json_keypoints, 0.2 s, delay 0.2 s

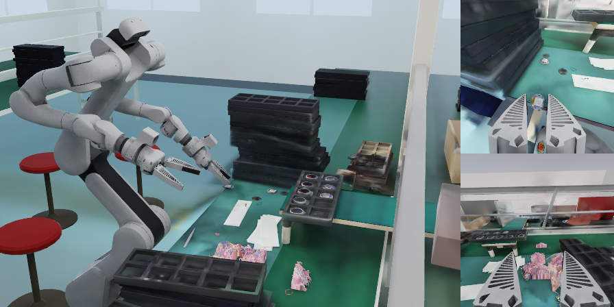R 345 -258 274, 94 -1 -35, -1 -100 -1, 119. L 268 302 40, 68 18 -71, 26 -97 0, 53. Camera 974 -1609 903, -32 88 -34, 94 34 0
{"right": {"points": [232.6, -256.5, 315.7, 346.0, -188.4, 274.3, 344.0, -327.2, 273.3]}, "left": {"points": [186.0, 280.0, 125.7, 277.0, 266.9, 40.4, 258.0, 337.3, 40.4]}}

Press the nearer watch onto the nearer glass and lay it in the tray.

{"left": {"points": [188.8, 278.9, 114.2, 280.0, 265.4, 29.0, 260.9, 336.4, 29.0]}}
